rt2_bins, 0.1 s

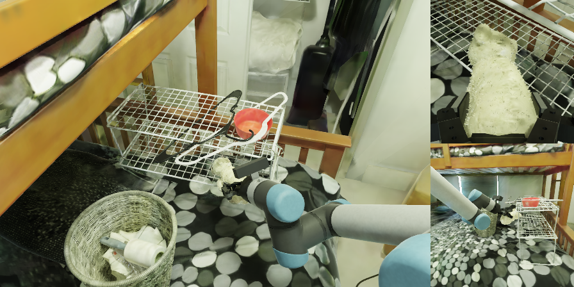R 691 80 275, 82 -11 -57, -8 -99 7, 60. Camera 144 470 989, 66 -38 -65, -50 -87 0

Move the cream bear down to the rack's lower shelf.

0 132 121 121 130 120 115 194
